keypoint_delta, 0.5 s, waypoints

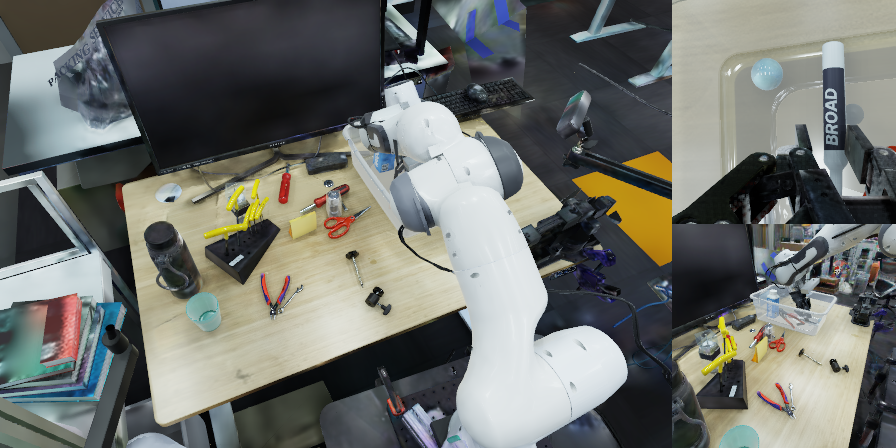R 266 970 836, 33 87 -38, -92 20 -33, 30. Camera 1004, 0 79 61, 100 0 0

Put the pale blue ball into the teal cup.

R499497497504498499496500496
